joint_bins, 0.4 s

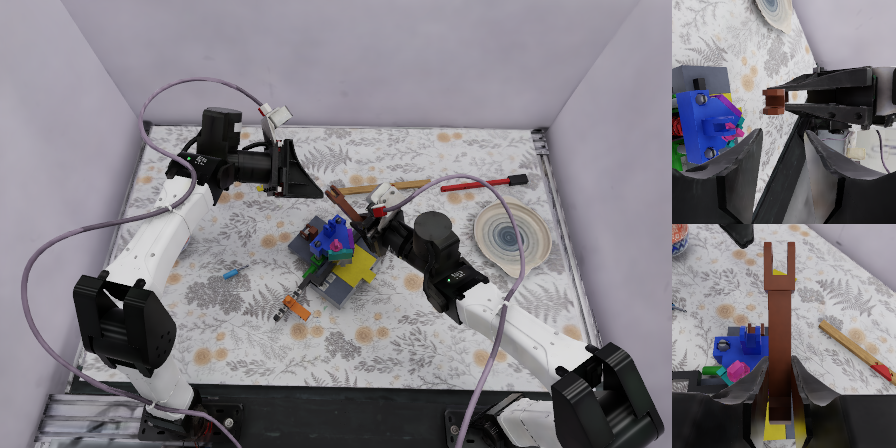R joints 32 86 49 25 -16 -8, 365 -21 207, 64 74 -21, 76 -64 9, 16. L joints -12 108 97 -33 60 -21, 394 64 267, 17 -92 -35, -44 -39 81, 35. Camera -5 10 909, 46 2 -89, 2 -100 0

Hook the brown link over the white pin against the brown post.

128 129 129 128 128 128 0 128 127 128 129 129 128 98
